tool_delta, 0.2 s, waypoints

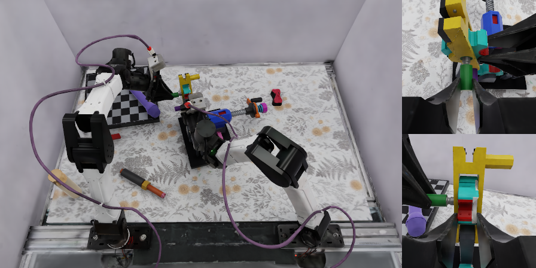R -60 780 608, -27 -16 95, 96 -3 26, 25. L -124 769 627, 90 39 18, 25 -15 -96, 16. Camera 963, -2 86 51, 100 2 0

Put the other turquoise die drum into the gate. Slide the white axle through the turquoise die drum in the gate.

R500501500500500501517 L508501515494503503484
